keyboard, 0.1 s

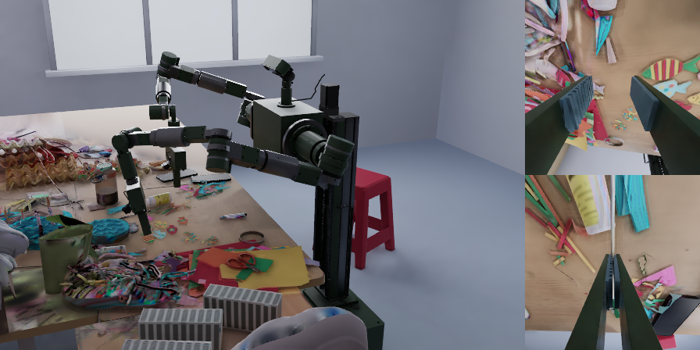R -329 771 2015, 0 100 -1, -38 1 93, 2. L -364 760 1594, 23 97 -9, -23 14 96, 43. Base. Head 0 49. Camera 835, 0 34 94, 100 0 0

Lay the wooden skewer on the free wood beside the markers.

R> d12 r9 s6 x2 L> x1
